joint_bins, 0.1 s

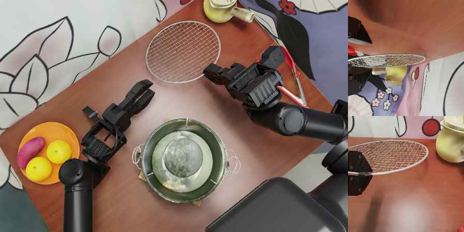R joints 14 -40 17 -145 -102 -39 -76, 394 -242 99, 63 5 -78, -77 -7 -63, 5. L joints -32 30 -46 -76 139 43 12, 473 -65 72, 20 -95 -23, 30 -16 94, 46. Camera 216 31 920, 16 -12 -98, -61 -79 0

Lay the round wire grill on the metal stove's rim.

128 128 128 128 128 128 128 0 129 127 128 128 130 125 129 108
